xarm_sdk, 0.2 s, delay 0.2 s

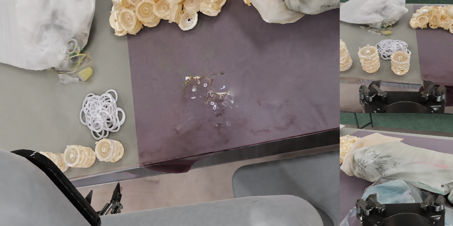R 293 -454 224, 75 29 -59, 35 -94 -2, 88. L 165 392 70, 81 7 -58, 9 -100 1, 87. Camera 79 -221 848, 26 44 -86, -12 -87 -48
right.set_servo_cartesian([293.3, -454.0, 224.3, -178.3, -54.0, 19.2])
right.set_gripper_position(848)
left.set_servo_cartesian([164.9, 392.4, 69.8, 179.4, -54.6, 5.6])
left.set_gripper_position(843)

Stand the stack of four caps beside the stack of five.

right.set_gripper_position(850)
left.set_servo_cartesian([167.6, 391.7, 72.5, 179.5, -55.0, 5.3])
left.set_gripper_position(850)
